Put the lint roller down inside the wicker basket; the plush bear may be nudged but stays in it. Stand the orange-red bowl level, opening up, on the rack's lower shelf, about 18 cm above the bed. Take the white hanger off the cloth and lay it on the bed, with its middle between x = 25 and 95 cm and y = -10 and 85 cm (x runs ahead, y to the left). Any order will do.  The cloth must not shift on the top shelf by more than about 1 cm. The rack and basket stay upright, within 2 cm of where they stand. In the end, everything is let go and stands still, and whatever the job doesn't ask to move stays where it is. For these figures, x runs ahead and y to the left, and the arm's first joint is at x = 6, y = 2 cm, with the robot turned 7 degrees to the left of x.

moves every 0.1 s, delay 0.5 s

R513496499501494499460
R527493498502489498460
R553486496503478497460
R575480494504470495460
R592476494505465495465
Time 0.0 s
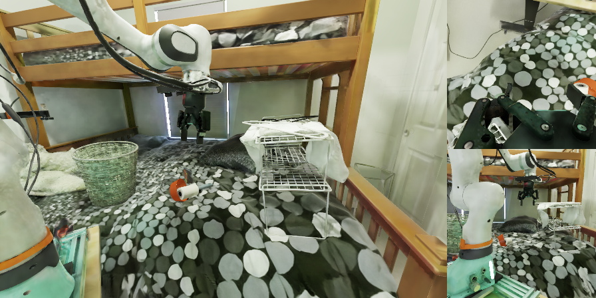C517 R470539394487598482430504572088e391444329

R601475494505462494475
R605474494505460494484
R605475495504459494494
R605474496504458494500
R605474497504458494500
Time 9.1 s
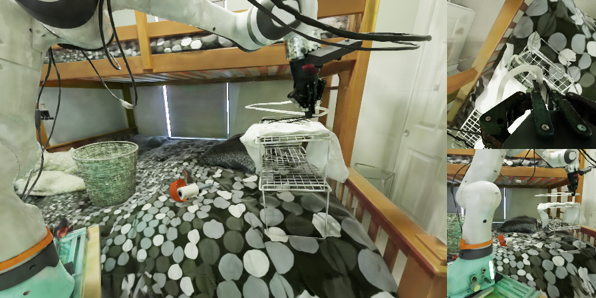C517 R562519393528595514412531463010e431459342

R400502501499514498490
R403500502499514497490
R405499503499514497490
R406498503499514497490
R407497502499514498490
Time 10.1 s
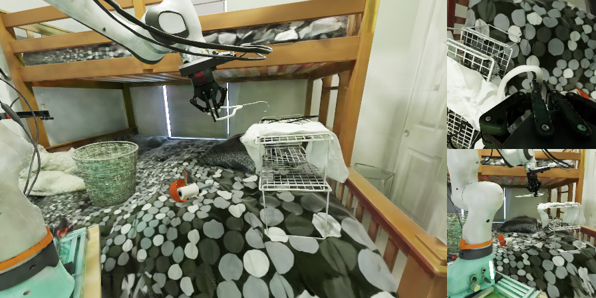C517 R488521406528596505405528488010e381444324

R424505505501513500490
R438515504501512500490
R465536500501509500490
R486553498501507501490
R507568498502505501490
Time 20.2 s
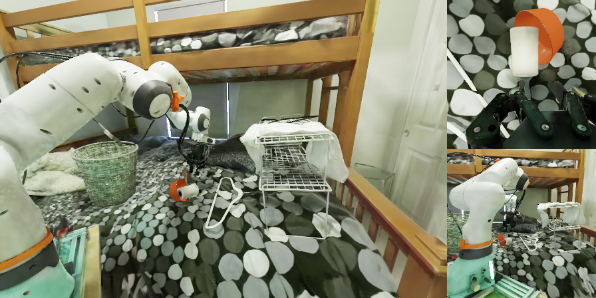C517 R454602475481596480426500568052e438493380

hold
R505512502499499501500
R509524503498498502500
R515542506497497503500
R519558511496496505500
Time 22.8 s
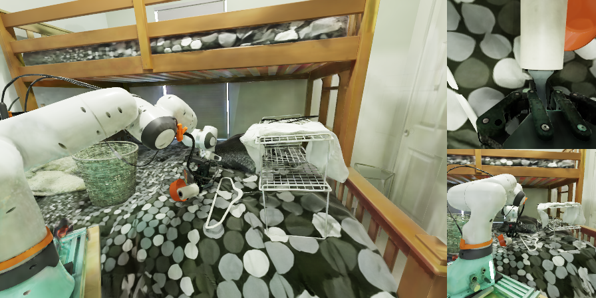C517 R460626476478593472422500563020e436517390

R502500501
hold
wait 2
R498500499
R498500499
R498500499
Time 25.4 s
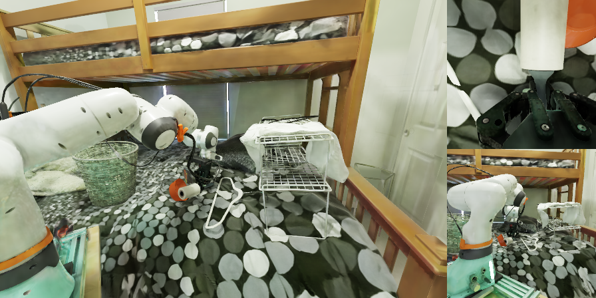C517 R462626476478594475423500564020e438516389

R474400489507484493490
R460405484507483493490
R446415478506483494490
R437424475505483496490
R432429474505484497490
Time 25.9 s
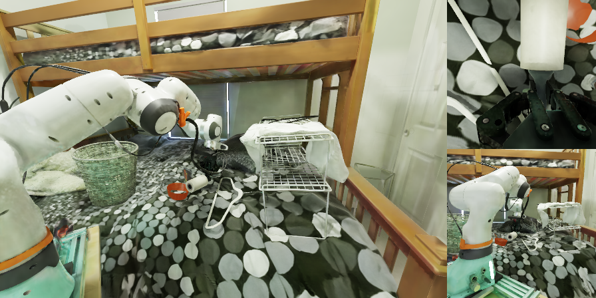C517 R472609477486598485420497560020e440502382

R432431474505484497490
R434430476506484496490
R436428477506485496490
R437427479507485496490
R437426481507485496490
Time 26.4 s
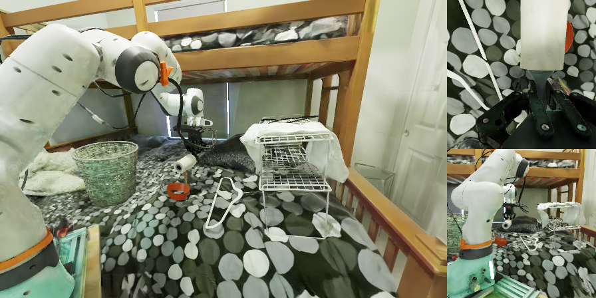C517 R454579477494600492410498543020e432475370

R439427483507485496490
R441427485508485495490
R449434487507487496490
R456439489506488496490
R469451491505491497490
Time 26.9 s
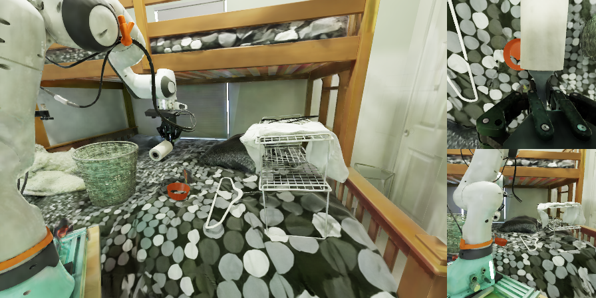C517 R426558471496600497403496524020e415457358

R477459494504493498490
R486469497503495499490
R490475500502496500490
R492478502502497501490
R492479504502497502490
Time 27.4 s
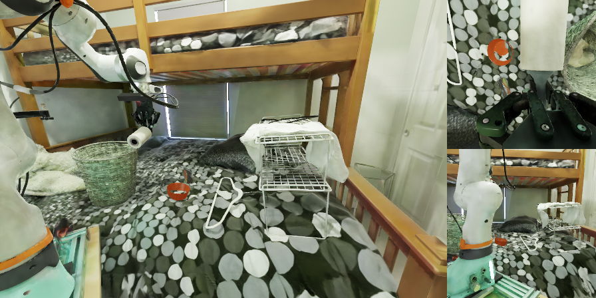C517 R405539466499600504400499508020e393447347

R492478505502497502490
R493477505502497502490
R494478505502498501490
R496482504
R498488502
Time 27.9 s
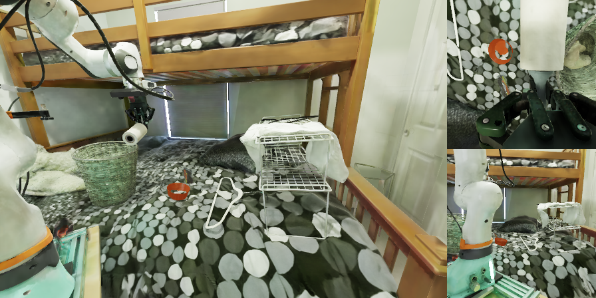C517 R402536464502600505400502505020e385446343

R499496501
hold
R500503500
R500504501
R499504501
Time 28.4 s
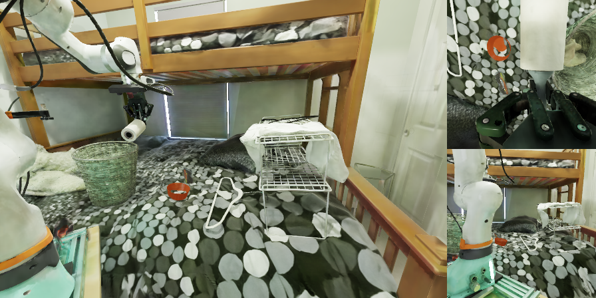C517 R400531465501600507400501503020e384446342

R499504501
R499503501
R500503501
R500502501
hold
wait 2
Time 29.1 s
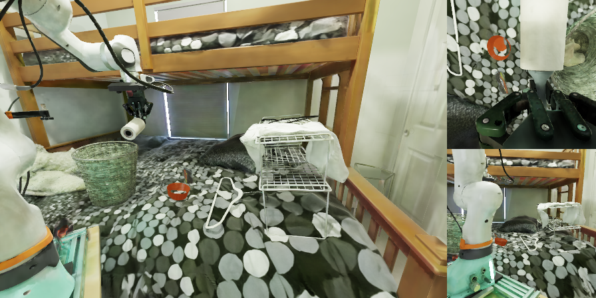C517 R400529465501600507400500503020e383446342

hold
R492500502501494500490
R483500502502487501490
R466500503504475503490
R454500504506466504490
R446501504508460505490
R443502502508456504490
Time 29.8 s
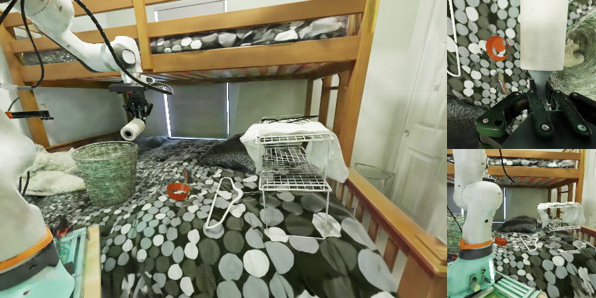C517 R400530465500600507400500502020e384446342

R442502501509454504490
R442501501509454504490
R441501502510453504490
R441502503509453505490
R442506505509455506490
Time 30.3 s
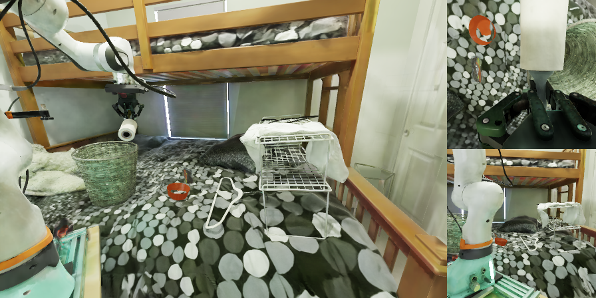C517 R384530467490599509406494467020e383446342

R443508507508456507490
R450520509508463509490
R455531511507469511490
R469553511506480514490
R479572509505488515490
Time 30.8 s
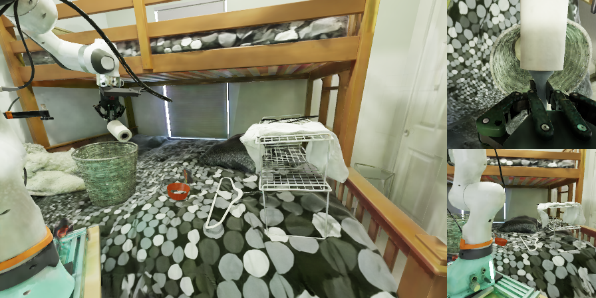C517 R361530466480597509442495419020e382446342

R487581506504494515490
R490581504503497514490
R491567503503499511490
R492552504503500508490
R494539505503500505490
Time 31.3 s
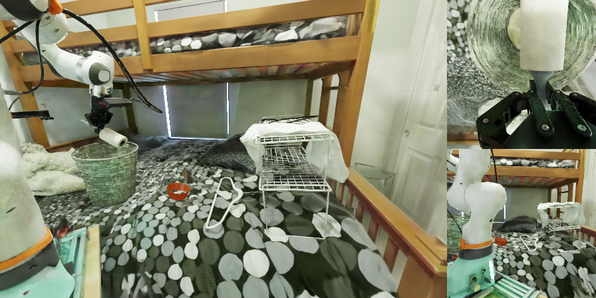C517 R345541467467594506479499402020e388448349

R496530505503500503490
R497524504
R499520503
R500513503
R500508502
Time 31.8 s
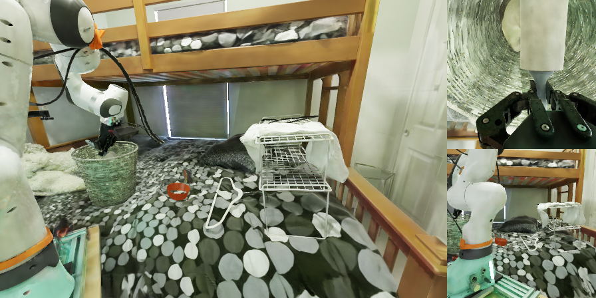C517 R343568467454589506483498401020e400454362

R500505501
R500504501
R500504501502499499520
R500504501502499499520
R499504500501499499520
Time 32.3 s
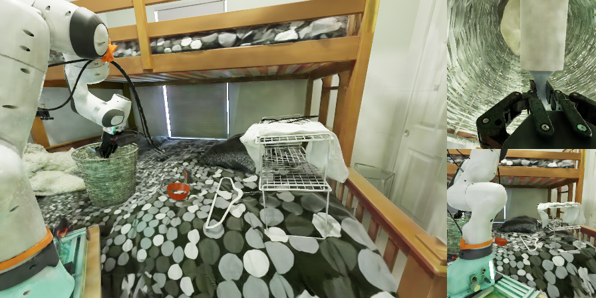C517 R342575468451587507483498402020e404458368

R500503500501500499512
hold
R502500500
R502499500
R502499499
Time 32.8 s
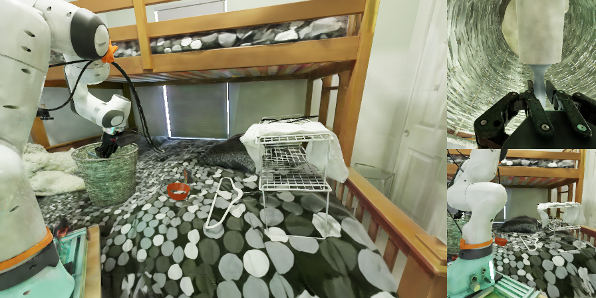C517 R341576468452587508483499401032e404458368

R502499499
R501498499
R501498499
R501498499
R501498499
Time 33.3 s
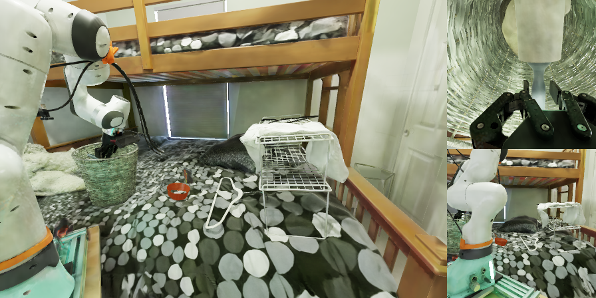C517 R341577469452587508483500401040e404458368

R501498499
R501498499
R501498499
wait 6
R503487499499502500500
R507475499499503499500
R513450497499506498500
R517430495498508497500
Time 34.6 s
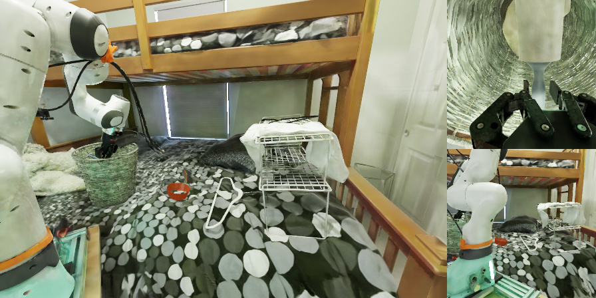C517 R342576468453588509483501401040e403457367

R525421492498509496500
R531419490499509496500
R545437485500509498500
R558456481501509501500
R573478477503507504500
R584494474504507507500
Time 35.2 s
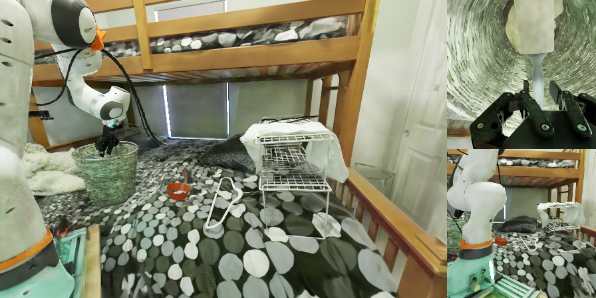C517 R346565469454588511477500403040e399453360

R587504473505506509500
R586507473505506510500
R580516475506506511494
R575524478508507513494
R564541483510508514500
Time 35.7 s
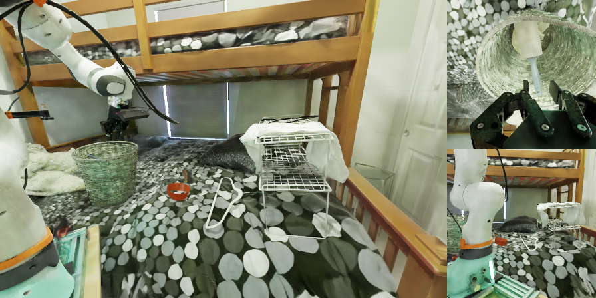C517 R366546464457589516463500407040e384446342

R555555487511510516500
R548570493512511517500
R545580498513512517500
R543584501514512517500
R542584502514512516500
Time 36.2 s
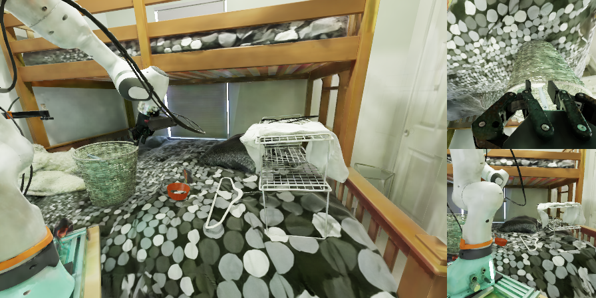C517 R401552453452583527451500413033e386445339

R538575504512511515500
R534566507511510513500
R527549513510507509500
R521536517509505506500
R513522518507503503500
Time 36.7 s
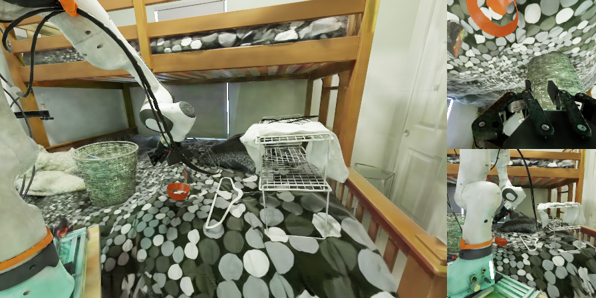C517 R420576446444569546437500423033e405449346

R508512517505501502500
R505507515504500501500
R504505512503500500500
R502505511
R501506510
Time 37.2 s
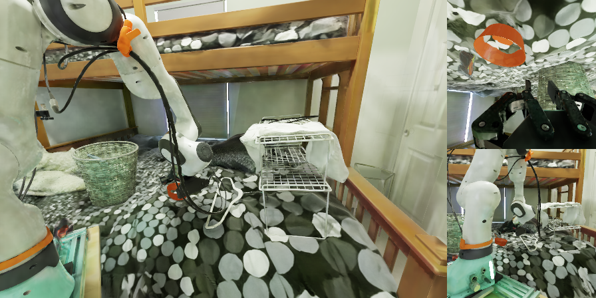C517 R430595443442557558428498430033e428460351

R501506509
R500506507
R499505505
R499503503
hold
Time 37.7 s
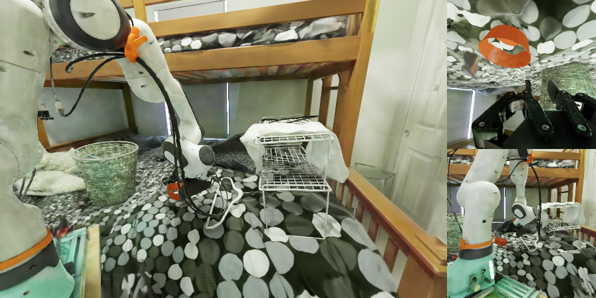C517 R431596445442556560428498431033e431462352

hold
R501498499
R501498498
R501498498
R500498498
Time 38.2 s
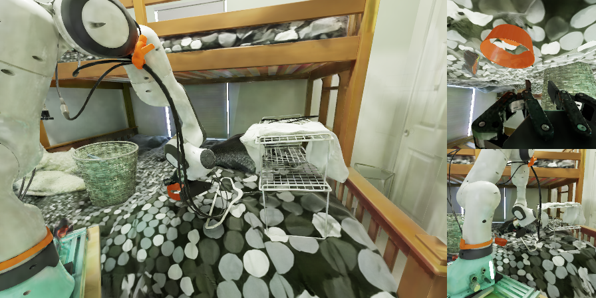C517 R431598447441554561428499431033e433464353

R500498498
R500498498
R500498498
R500498498
R500498498
R499499498
R498499497
R498500497
R498500497
R498500498
R498500499
hold
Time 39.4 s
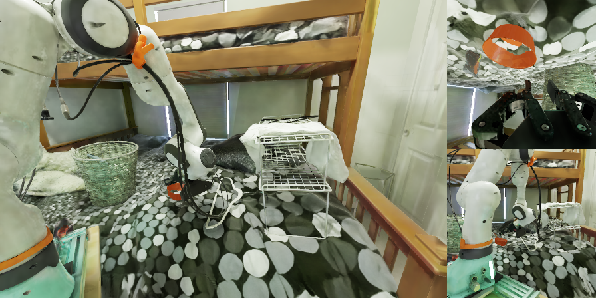C517 R432598447442554561428500431033e433464354

hold
hold
hold
hold
R495510507
R490520514
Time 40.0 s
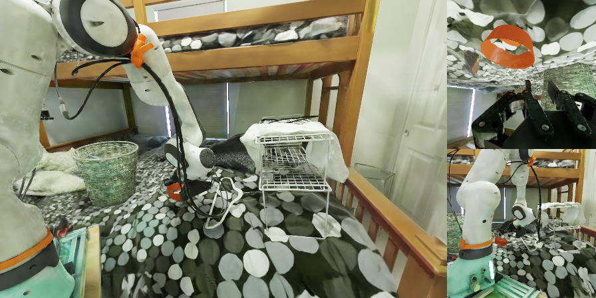C517 R431598447442554560428500431033e433464354

R485532520
R482543524
R485546524
R489546523
R494540520
R497535518503500500500e531538509
R501525515503500500500e526530505
R502517514503500500500
